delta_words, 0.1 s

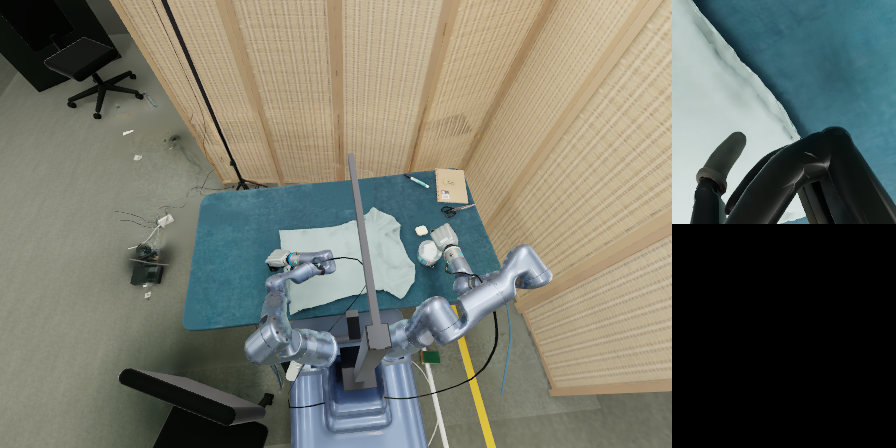R 402 1126 548, 0 100 -1, -31 0 95, 92, tips -42 79 131, -47 159 132, -52 85 92, -53 85 63, -65 89 49. L -264 1269 527, 6 98 18, -92 -1 38, 64, tips 12 78 133, 26 134 147, 33 71 96, 41 79 75, 56 80 64. Camera 1321, -2 86 50, 100 3 0

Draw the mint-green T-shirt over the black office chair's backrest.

R right 0 open 6t500500500i500500500 L right 4 down 4 away 1 tipnear 1 ccw 1 close 3
